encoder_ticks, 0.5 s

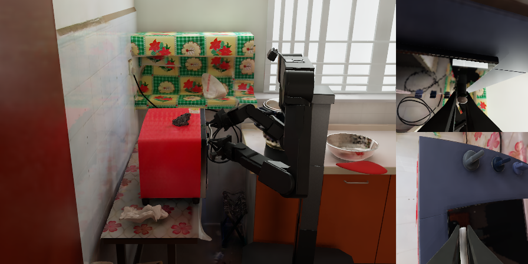R joints 1 1 12 -129 -106 -63 -46, 378 -203 289, 82 -37 -43, -46 1 -89, 10. L joints 1 -26 -47 110 114 -5 15, 347 21 280, 82 -57 6, 2 13 99, 12. Camera 172 1714 949, 13 -93 -34, -99 -14 0
2065,2061,2185,579,846,1328,1520,10,2057,1751,1512,3296,3341,1996,2221,12

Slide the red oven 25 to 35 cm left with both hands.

2034,2062,2209,579,816,1346,1521,0,2046,1755,1516,3318,3343,1992,2199,0
